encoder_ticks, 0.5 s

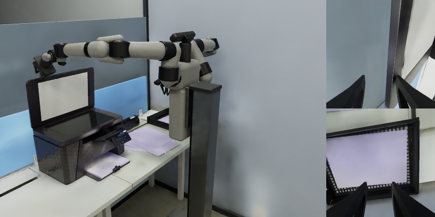R joints -58 84 -67 -107 8 19 -60, 420 -368 245, 2 9 -100, 98 -17 1, 31. L joints -91 69 -78 -67 10 -10 -40, 586 468 514, 71 2 -70, -70 -3 -71, 39. Torso joints 704. Base. Camera -736 1185 836, 57 -75 -34, -80 -61 0
1391,2999,1287,827,2134,2268,1365,31,1014,2837,1162,1285,2158,1937,1592,39,704,0,0,2048

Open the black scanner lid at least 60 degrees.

1391,2999,1287,827,2134,2268,1365,32,1064,2796,1242,1327,2124,1933,1558,40,704,0,0,2048
